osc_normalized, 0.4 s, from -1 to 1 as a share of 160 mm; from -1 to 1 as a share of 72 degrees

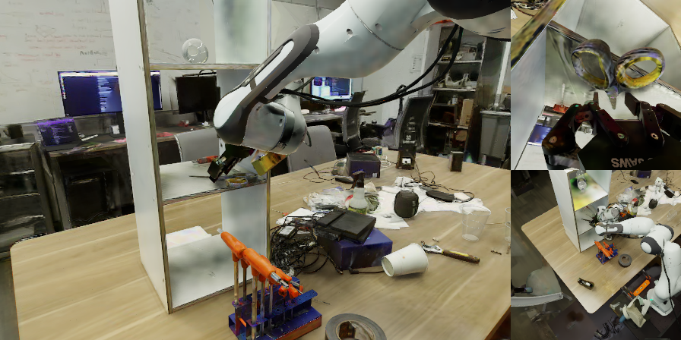R 815 20 331, 64 11 -76, -36 92 -17, 46. Camera 80 428 596, 78 -56 -29, -58 -81 -1

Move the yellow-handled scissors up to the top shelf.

[0.002, 0.002, -0.002, 0.002, 0.000, 0.003, 0.82]
